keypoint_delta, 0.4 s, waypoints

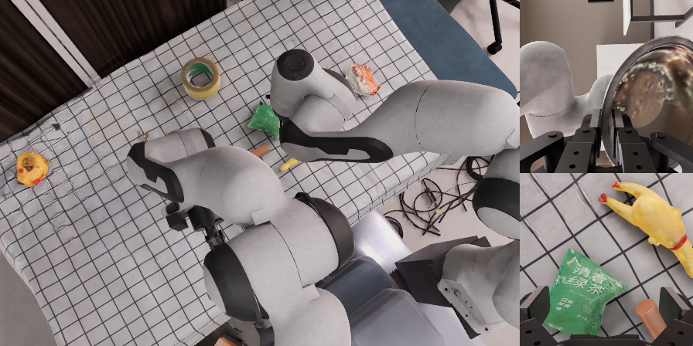R 67 1093 390, 0 100 1, -1 1 -100, 85. L -66 985 11, 39 -1 -92, 4 100 0, 8. Camera 1184, 0 97 23, 100 0 0

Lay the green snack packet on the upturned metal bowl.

R480509516525501489477499505 L512550510511487504512503505
